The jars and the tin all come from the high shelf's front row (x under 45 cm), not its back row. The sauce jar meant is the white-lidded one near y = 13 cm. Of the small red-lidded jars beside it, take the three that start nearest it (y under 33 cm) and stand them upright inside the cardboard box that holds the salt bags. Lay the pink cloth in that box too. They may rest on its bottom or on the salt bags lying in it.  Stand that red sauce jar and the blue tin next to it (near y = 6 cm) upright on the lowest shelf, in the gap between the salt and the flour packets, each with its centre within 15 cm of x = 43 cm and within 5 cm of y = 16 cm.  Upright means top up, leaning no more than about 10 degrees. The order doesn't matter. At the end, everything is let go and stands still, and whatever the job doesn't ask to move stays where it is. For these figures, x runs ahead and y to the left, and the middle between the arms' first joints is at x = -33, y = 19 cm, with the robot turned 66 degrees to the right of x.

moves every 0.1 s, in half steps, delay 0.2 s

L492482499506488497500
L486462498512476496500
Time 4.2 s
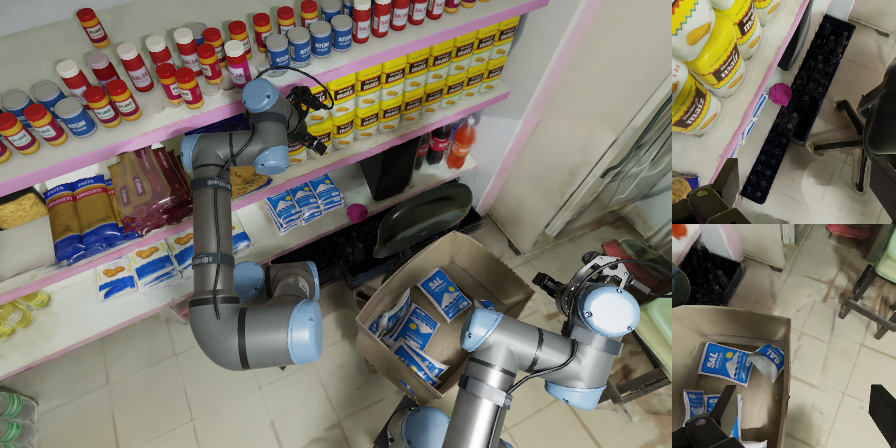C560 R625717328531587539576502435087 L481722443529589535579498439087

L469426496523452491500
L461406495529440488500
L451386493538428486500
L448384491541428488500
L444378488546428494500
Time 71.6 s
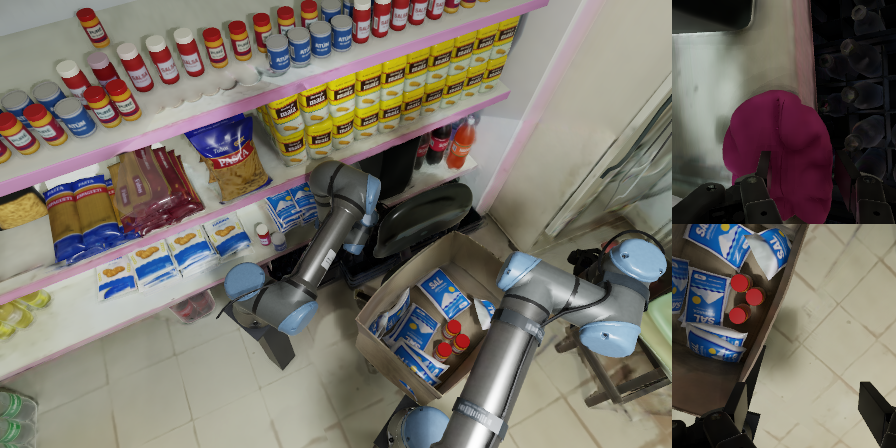C560 R625733320500600499592500461076 L526906498494585553533552421045

L498504498500500500467
L498504498500500500467
L498502500500500500467
L498504498
hold
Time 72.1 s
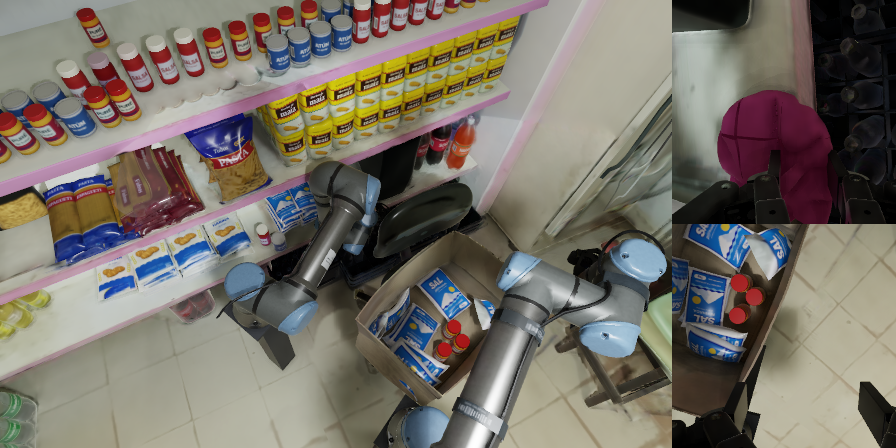C560 R625733320500600499592500461076 L526907498495585553533551421033

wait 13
L500494500
L500486500
L500478500
L502472502
L503472504
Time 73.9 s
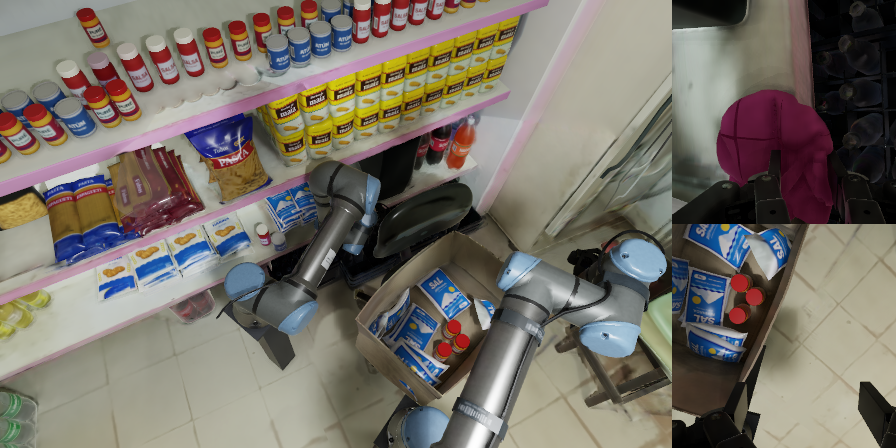C560 R625733320500600499592500461076 L526906498494585552533551421032

L503474504
L503482504
L503488504
L503494504
L503494504
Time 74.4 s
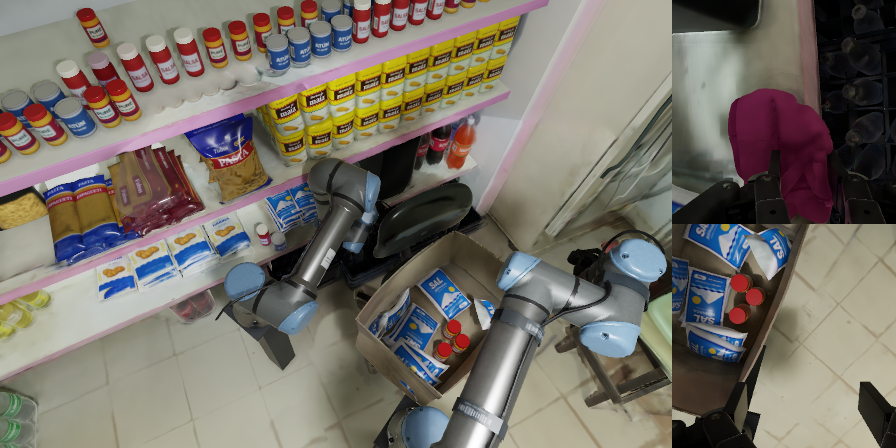C560 R625733320500600499592500461076 L526903498494585552533551421032

L502496502
hold
hold
hold
hold
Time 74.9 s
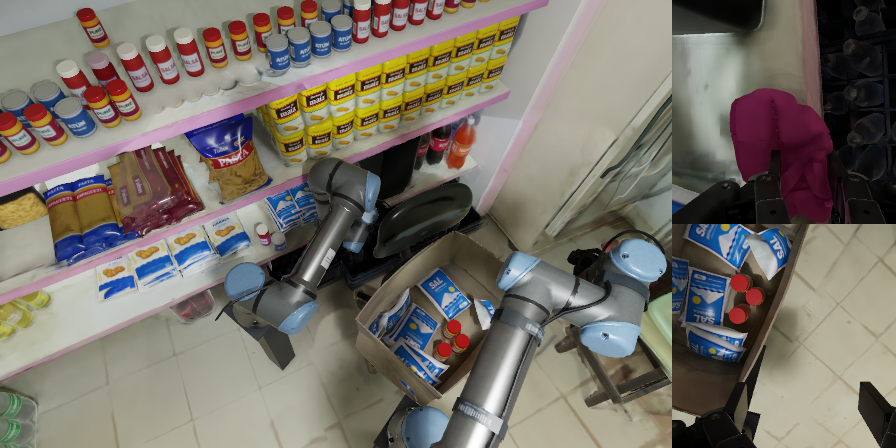C560 R625733320500600499592500461076 L526902498494585553533551421032

hold
hold
hold
hold
hold
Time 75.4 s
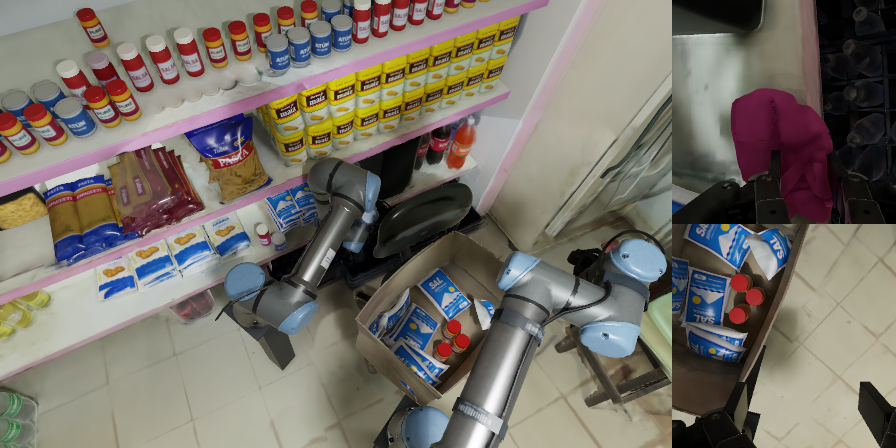C560 R625733320500600499592500461076 L526902498494585553533551421032

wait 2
L500476498
L501454496500504500490
L498412472500508500490
L495390450500512500490
L481370424500514500490
L472372417500516500490
L457376407500518500490
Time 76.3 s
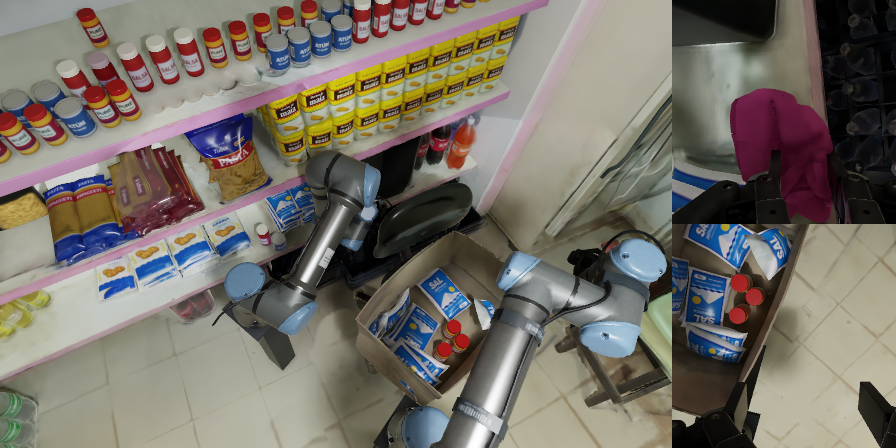C560 R625733320500600499592500461076 L525886492497585553529551419032

L451380408500518500490
L446382405500518500490
L446384405500520500490
L448382402500518500490
L452384402500518500490
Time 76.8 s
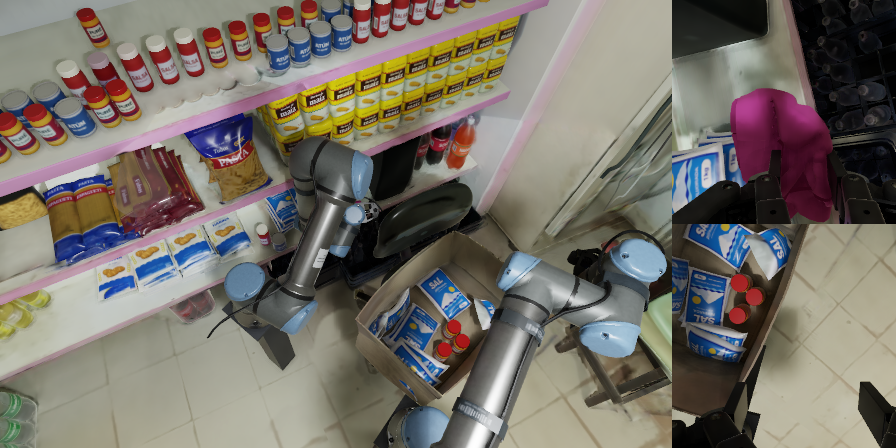C560 R625733320500600499592500461076 L515858471504585553518551416031

L459382399500514500490
L463384398500512500490
L473384395500506500490
L481384392498504500490
L491386392
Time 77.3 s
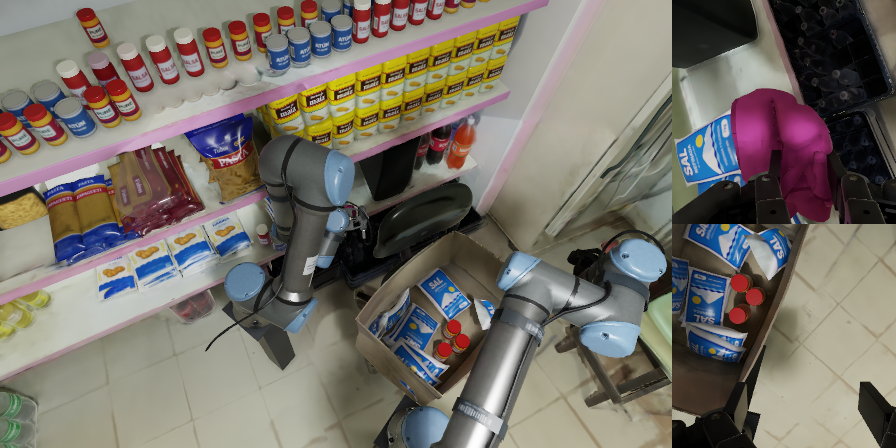C560 R625733320500600499592500461076 L505832448510585552508551415031

L495390394498500500490
L503392395498496500490
L509390390496492501490
L518388388496490501490
L526386387496488501490
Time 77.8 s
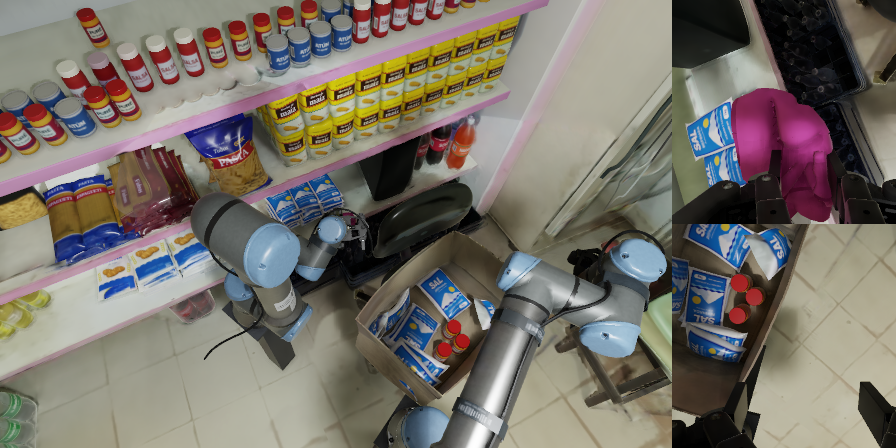C560 R625733320500600499592500461076 L504807424510586550508550414031

L535388388496488501490
L541390389494486501490
L549394390494486501490
L557396391494484501490
L570402393494484501490
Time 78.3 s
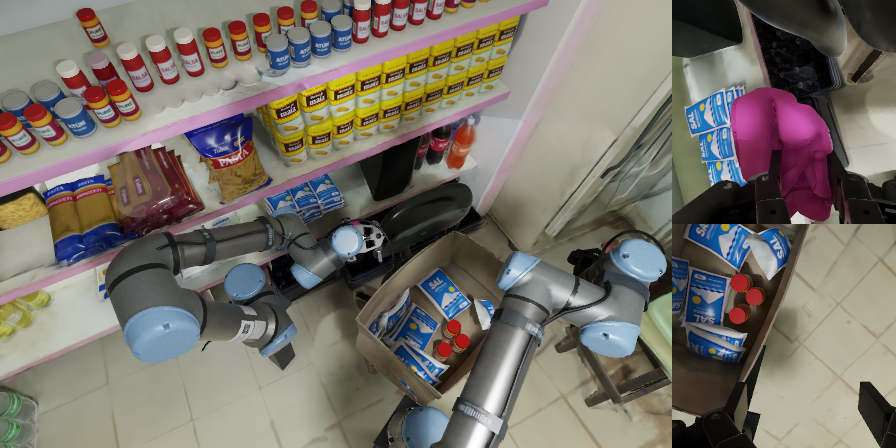C560 R625733320500600499592500461076 L510782399504588548516547413031

L580408396494482501490
L597424399496482501490
L607434402496480501490
L623468410498480500490
L632490417498478500490
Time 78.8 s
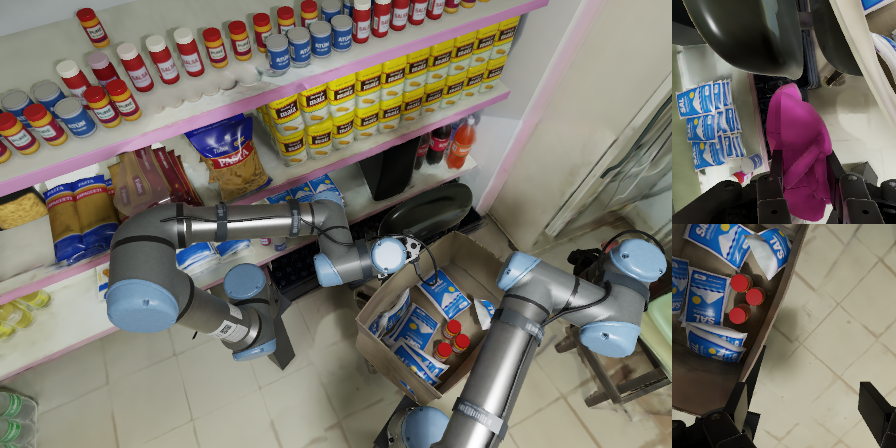C560 R625733320500600499592500461076 L528761375498590545528543414030

L632544435502478500490
L628572449502478502490
L611610468505480503490
L604620477505480503490
L583638488506482501490
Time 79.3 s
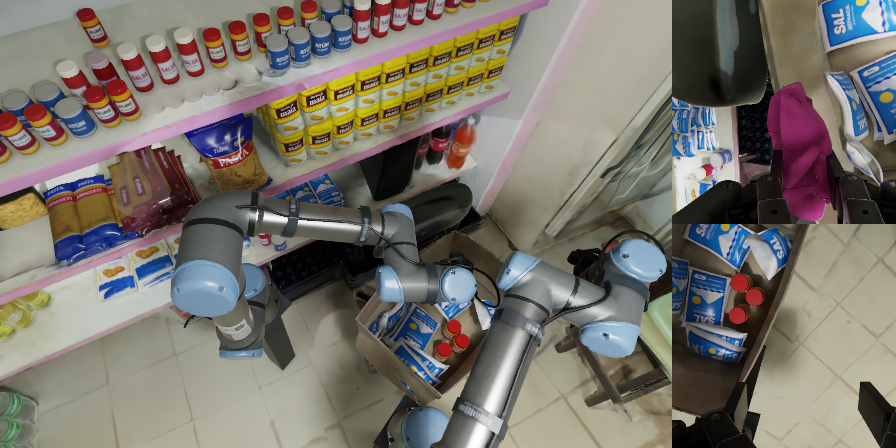C560 R625733320500600499592500461076 L556766360491589544542543420030

L574646494506484501490
L548654497504490501490
L534660499502494502490
L512664500
L506666499
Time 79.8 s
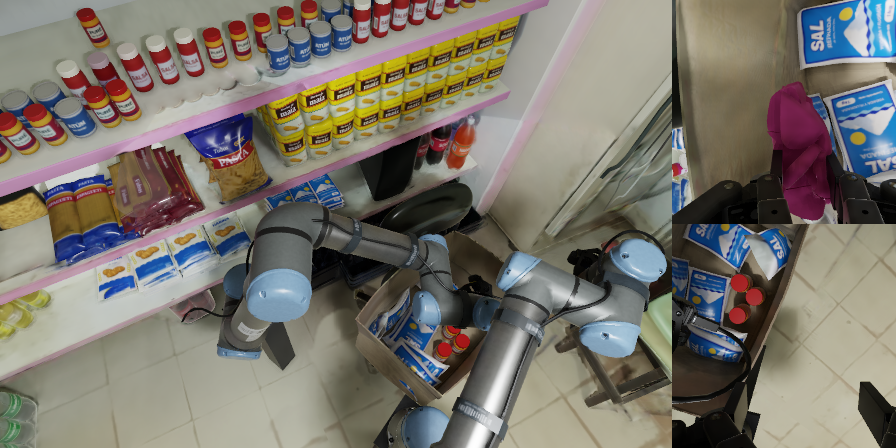C560 R625733320500600499592500461076 L573797357485588546551547428029

L506656487494500501490
L515648476490500499490
L523626460483500496490
L528608454481500495490
L525578460483500494490
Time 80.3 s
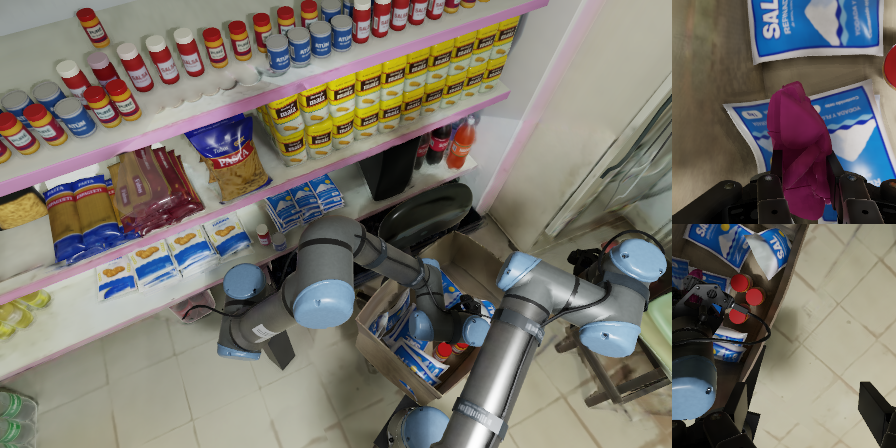C560 R625733320500600499592500461076 L576831354485589543551544426029

L518560471489500495490
L508532487
L501516494
L500504500
L498504500
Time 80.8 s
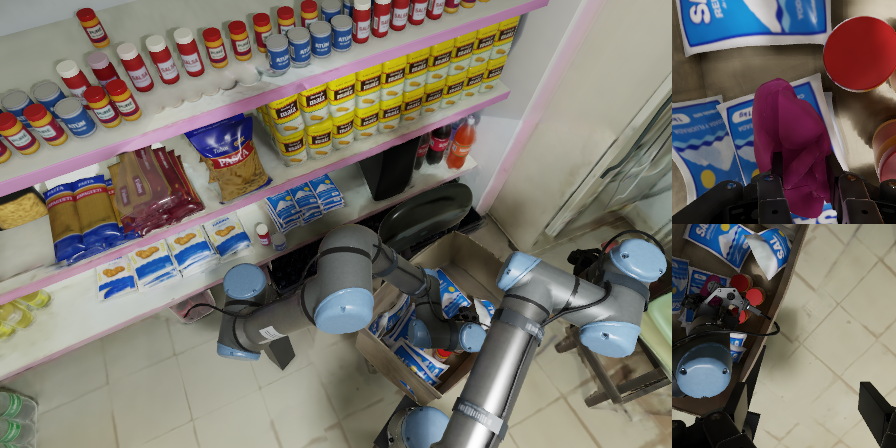C560 R625733320500600499592500461076 L581845348489593534553535423029

L500504500
L500504500
hold
hold
hold
hold
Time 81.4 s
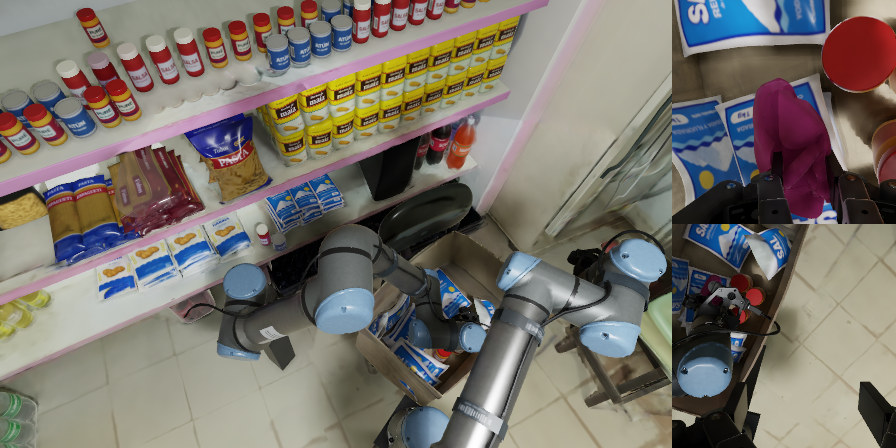C560 R625733320500600499592500461076 L581845348489593534553535423029

L498500500500500502522
L498500500500500500522
L500498500500500500522
L500498500500500500515
L500476500
L500456500
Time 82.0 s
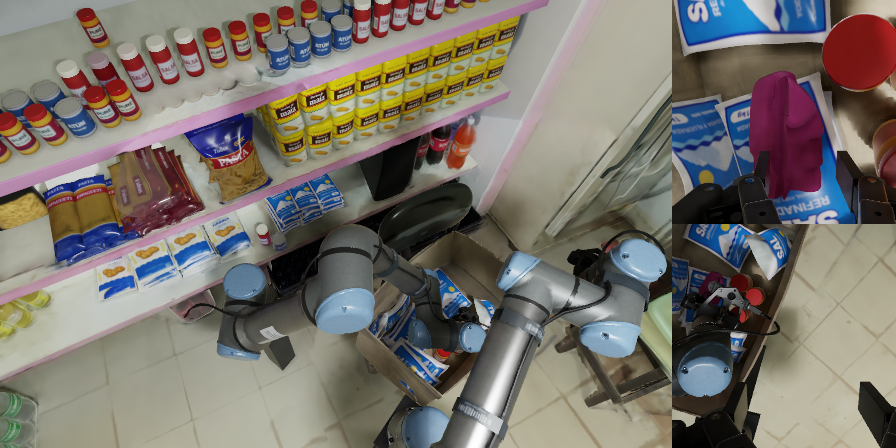C560 R625733320500600499592500461076 L580845348488593534553535423049

L502416500
L502394500
L502370500500500498509
L502368500500500498509
L502360500500500498508
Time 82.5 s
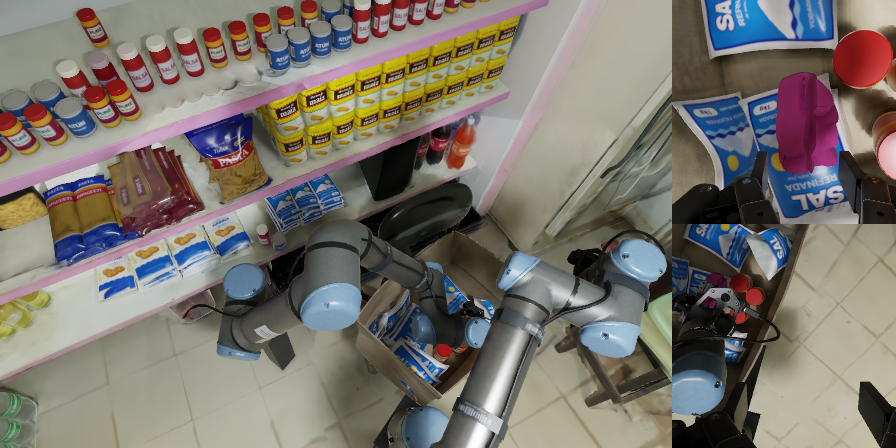C560 R625733320500600499592500461076 L580831348488593534553535423051

L502358500
L500360500
L500368500
L500398500
L502422500
